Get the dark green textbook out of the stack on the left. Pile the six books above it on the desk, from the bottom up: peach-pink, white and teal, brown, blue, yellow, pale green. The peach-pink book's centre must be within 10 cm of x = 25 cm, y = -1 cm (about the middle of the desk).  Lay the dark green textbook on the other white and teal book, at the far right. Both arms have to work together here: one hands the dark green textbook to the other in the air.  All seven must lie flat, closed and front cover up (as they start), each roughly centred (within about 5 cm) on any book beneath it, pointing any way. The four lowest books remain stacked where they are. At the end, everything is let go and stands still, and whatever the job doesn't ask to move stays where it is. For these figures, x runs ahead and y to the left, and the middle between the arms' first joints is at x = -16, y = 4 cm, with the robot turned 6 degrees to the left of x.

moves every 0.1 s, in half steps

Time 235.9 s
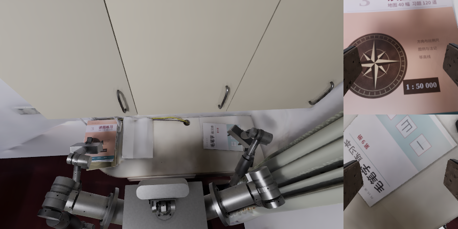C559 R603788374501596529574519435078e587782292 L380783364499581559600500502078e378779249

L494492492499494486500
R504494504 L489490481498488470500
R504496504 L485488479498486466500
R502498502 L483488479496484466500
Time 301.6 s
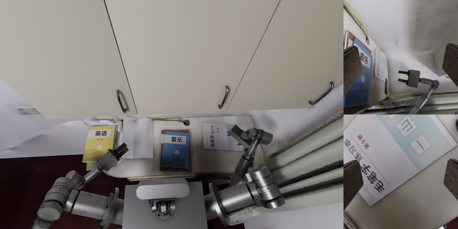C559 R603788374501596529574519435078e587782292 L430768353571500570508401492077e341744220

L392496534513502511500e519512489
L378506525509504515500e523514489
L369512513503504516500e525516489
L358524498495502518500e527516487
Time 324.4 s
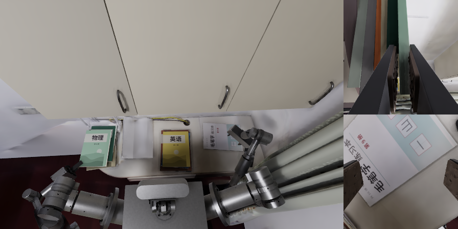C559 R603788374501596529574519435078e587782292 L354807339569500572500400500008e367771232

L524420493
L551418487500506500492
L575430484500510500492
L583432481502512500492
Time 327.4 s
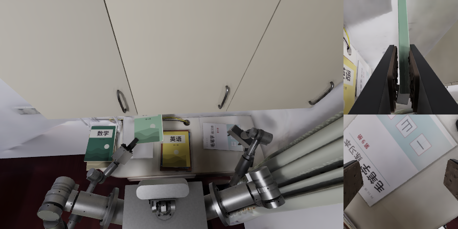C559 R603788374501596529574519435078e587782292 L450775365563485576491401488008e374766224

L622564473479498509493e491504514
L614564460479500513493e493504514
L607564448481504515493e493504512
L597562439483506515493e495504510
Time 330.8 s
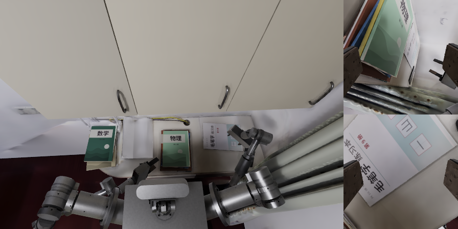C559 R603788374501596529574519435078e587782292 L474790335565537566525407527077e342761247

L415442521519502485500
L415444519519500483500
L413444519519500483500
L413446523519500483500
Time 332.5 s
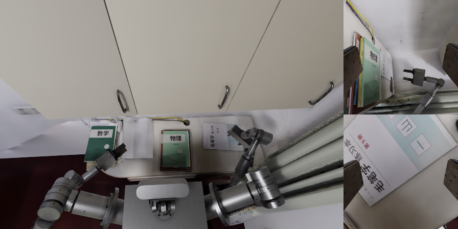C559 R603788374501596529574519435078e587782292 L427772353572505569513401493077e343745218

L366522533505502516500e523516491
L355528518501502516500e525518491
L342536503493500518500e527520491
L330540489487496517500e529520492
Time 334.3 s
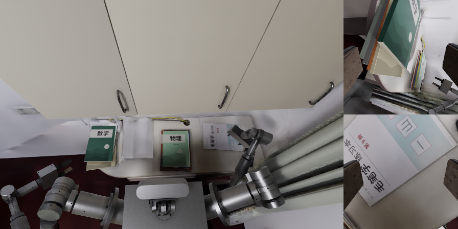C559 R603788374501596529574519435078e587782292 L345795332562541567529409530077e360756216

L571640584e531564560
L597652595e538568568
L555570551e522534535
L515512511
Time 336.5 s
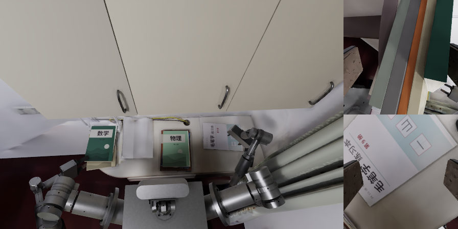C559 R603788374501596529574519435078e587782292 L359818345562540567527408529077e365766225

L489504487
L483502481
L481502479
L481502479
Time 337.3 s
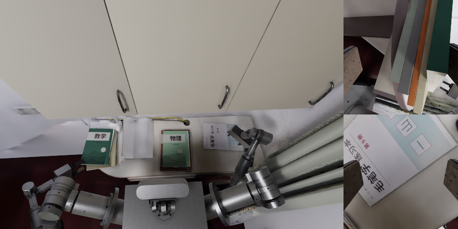C559 R603788374501596529574519435078e587782292 L352819338563539567527408529078e364764224

L498490498511500489500
L509478511523500479500
L513474517527500475500
L513470517528500473500
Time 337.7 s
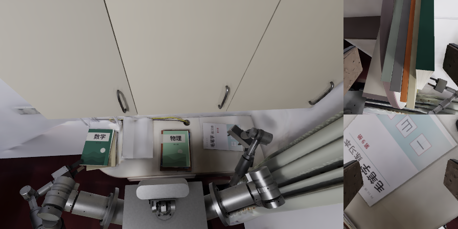C559 R603788374501596529574519435078e587782292 L352815339567521572515402515078e364767228

L515474517528500473500
L515474519528500473500
L509484511515500487500
L502496504
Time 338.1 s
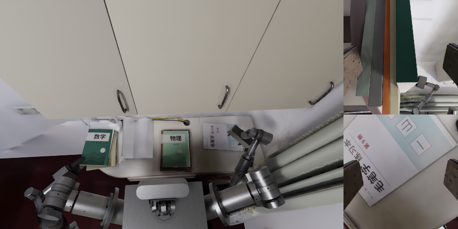C559 R603788374501596529574519435078e587782292 L354811342568501573500400501078e365771234

hold
hold
hold
L500498500500500500460
L500500500500500500460
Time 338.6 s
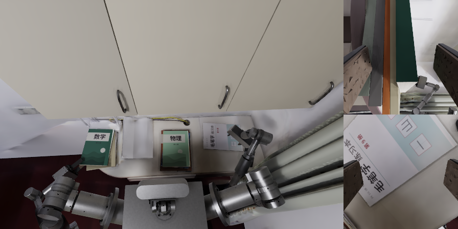C559 R603788374501596529574519435078e587782292 L354811342568501573501400501051e365771234

L502500500500500500460
L500500500500500500460
L500500500500500500472
L500500500500500500487
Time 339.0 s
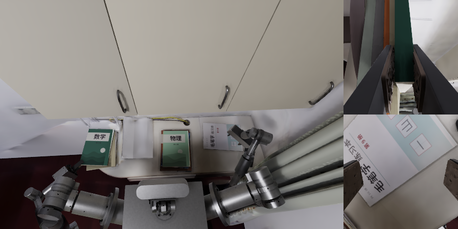C559 R603788374501596529574519435078e587782292 L354811342568501573500400500013e365771233

L500500500500500500487
L500500500500500500487
L512460499
L524420495
L551416483502506500490
L573426476500512500490
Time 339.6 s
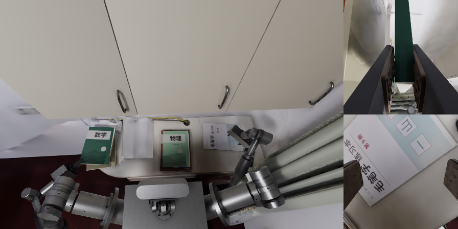C559 R603788374501596529574519435078e587782292 L361797339570501571501400501013e370768226

L581428476500512500490
L579428476500512500490
L577428476500514500490
L581424476502514500490
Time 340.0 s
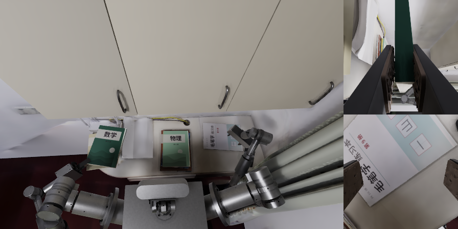C559 R603788374501596529574519435078e587782292 L379781335577502564501400501013e377765218

L579426476502514500490
L579428478500514500490
L545460486500508500490
L510490497
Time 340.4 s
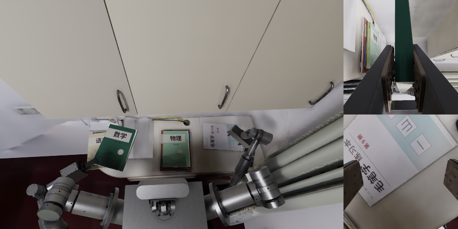C559 R603788374501596529574519435078e587782292 L393770331582501557501400500013e381762214

hold
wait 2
L506502504e502500498
L519506515498500500490e498498500
L541512526496502502490e492498502
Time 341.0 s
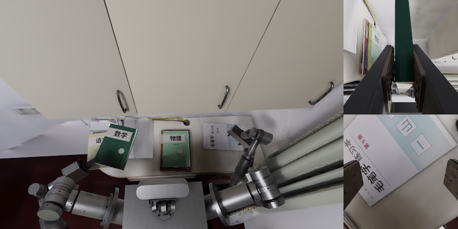C559 R603788374501596529574519435078e587782292 L395771333582502557501400502013e381762214

L562520537494504502490e486498503
L582522543494504502490e482498505
L598522543496504504490e480498505
L612520538496506504490e478498507
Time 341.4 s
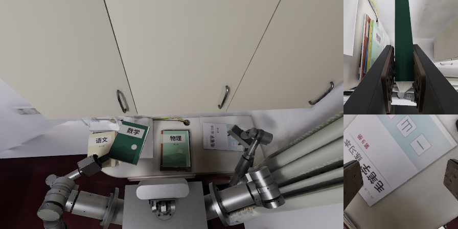C559 R603788374501596529574519435078e587782292 L413776343583506555503400506013e377762215

L624514531498506504490e477498509
L635508523500504504490e477498509
L636500511502504502490e479498509
L634492497e481498509
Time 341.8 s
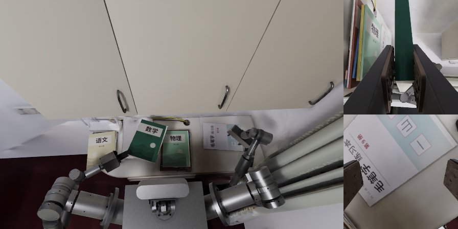C559 R603788374501596529574519435078e587782292 L442778347585508553506400505013e372761217

L633484487504502498490e483498509
L619476479504502496490e486498507
L606472474504502496490e488500507
L590468473504502496490e490500507
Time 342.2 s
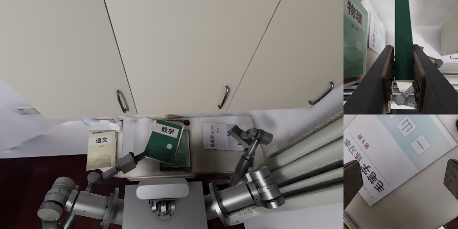C559 R603788374501596529574519435078e587782292 L466773343585504552504400502013e369761219

L570470472502502494490e492500506
L551474479e496498502
L529486488502500498490e498500502
L510494495e498498500
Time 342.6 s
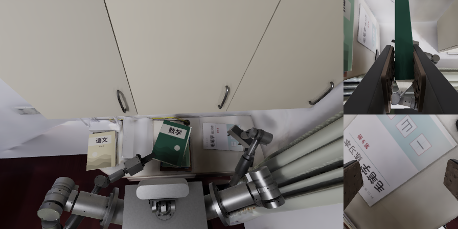C559 R603788374501596529574519435078e587782292 L475768339586501551501400501013e368761219

hold
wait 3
R502500502e500500498
R506502504502500496500e502500494
R516504507504498492500e505502488
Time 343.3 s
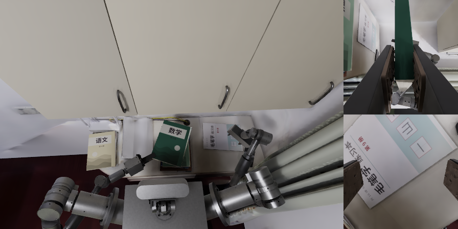C559 R604788375503595531575518436078e587782291 L475768339586501551501400501013e368761219

R525504511505498488500e507502484
R531504514507498484500e509502480
R537504518509496480500e512502473
R545506519509494476500e516502469
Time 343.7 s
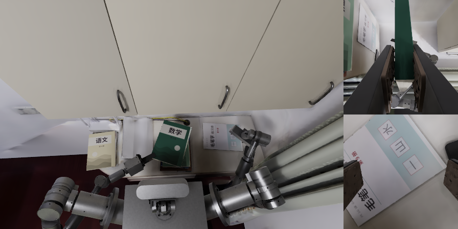C559 R611789378514592537578512439078e589782287 L475768339586501551501400501013e368761219

R551502521509492474500e516502465
R555498521512490471500e518500461
R555494523512490469500e519500453
R555490523512488465500e519498453
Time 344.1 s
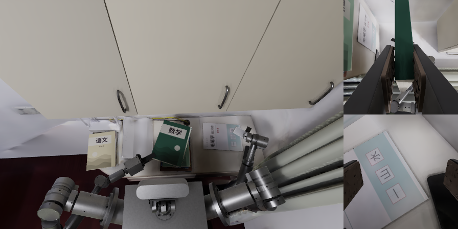C559 R623788383531583546584499445078e593782278 L475768339586501551501400501013e368761219

R553486523512484461500e521496445
R549482523512482461500e521494443
R543474524512480459500e521490443
R535470522510478457500e521488441
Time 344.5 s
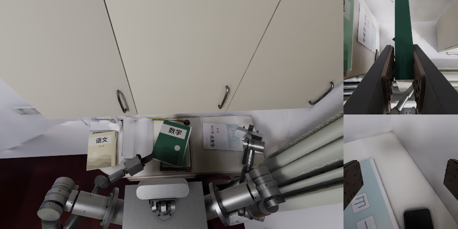C559 R633783389546566559587477457078e597781266 L475768339586501551501400501013e368761219

R525468521511474453500e522484437
R511466519509472452500e520482435
R497466518509470454500e520478437
R481466515509468454500e520476435
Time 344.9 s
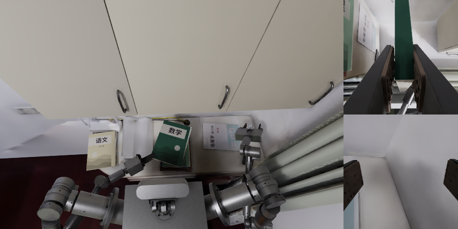C559 R634775394551543575582450473078e602777252 L475768339586501551501400501013e368761219

R465468510507466452500e518472435
R452470507507464452500e516468433
R436474504507462454500e514466435
R422482496506460456500e514462435
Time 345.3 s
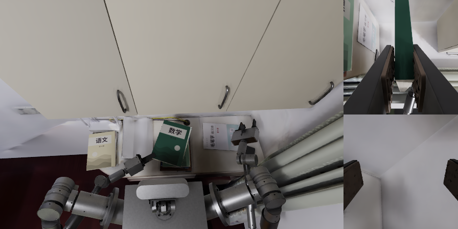C559 R622768395539521590564424490078e605770238 L475768339586501551501400501013e368761219

R409488487506458458500e514458435
R397494476504458460500e512454437
R392500468506458464500e507454442
R384504460506456464500e507450442
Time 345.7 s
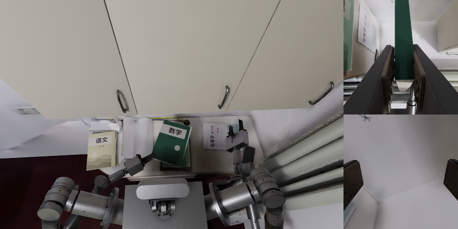C559 R599766390512508599540409503078e607760225 L475768339586501551501400501013e368761219

R379510449506456466500e505450446
R377512439506456472500e503448448
R380514429505458474500e503448452
R386514422505460480500e498448456
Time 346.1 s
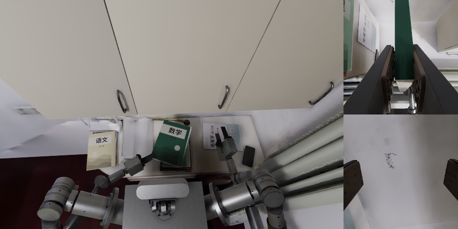C559 R573768377481504598518402507078e608750215 L475768339586501551501400501013e368761219

R386514416505460482500e498448458
R393510414507462484500e498452464
R401508412507464488500e498454468
R411506411505466490500e498456472
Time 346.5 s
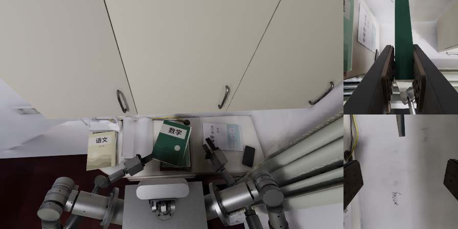C559 R550770358454503589506400506078e607739207 L475768339586501551501400501013e368761219

R419504411504468492500e497456474
R428502418504472494500e497462478
R438500424504476496500e497466482
R450498433504478498500e497470484
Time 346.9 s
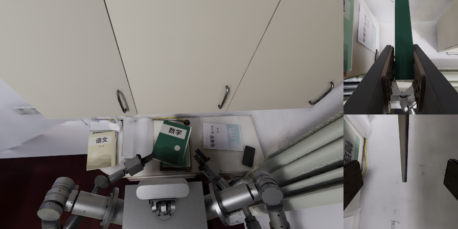C559 R535769342437501578501400503078e607732203 L475768339586501551501400501013e368761219

R461496444504482498500e497476488
R468498454504486498500e499480490
R478498469502490500500e498486494
R489500483e498492496
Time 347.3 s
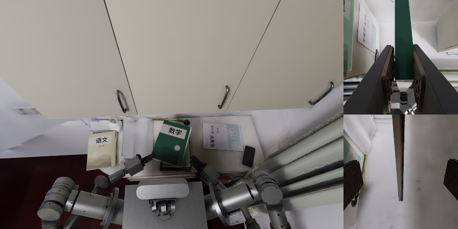C559 R529768333430500572501400500078e606728201 L475768339586501551501400501013e368761219

R496500494e500496498
hold
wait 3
R492502506e498510504
R473508523498498500500e489536513
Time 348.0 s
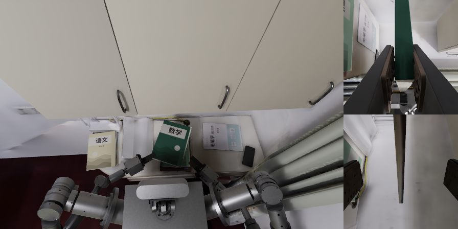C559 R527769333430500571500400501078e606730202 L475768339586501551501400501013e368761219

R454510544e478564527
R447502555e472574535
R451494551502502500500e474564535
R466492536e481544525
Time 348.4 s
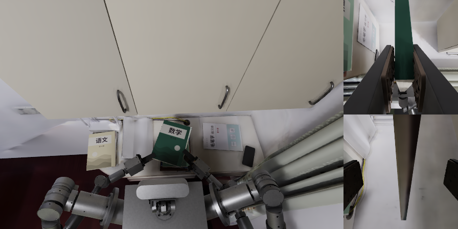C559 R517769343430500571500400501078e601742207 L475768339586501551501400501013e368761219

R487494515e491518512
R496498504
hold
hold
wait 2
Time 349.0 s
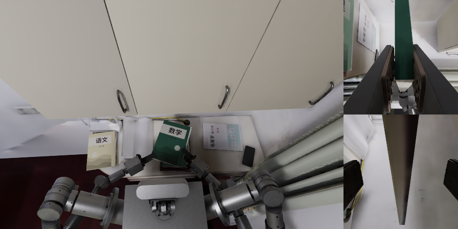C559 R516768345430500571500400501078e600744208 L475768339586501551501400501013e368761219

R500500500502500500460
R500500500502500500460
R500500500500500500460
R500500500500500500460
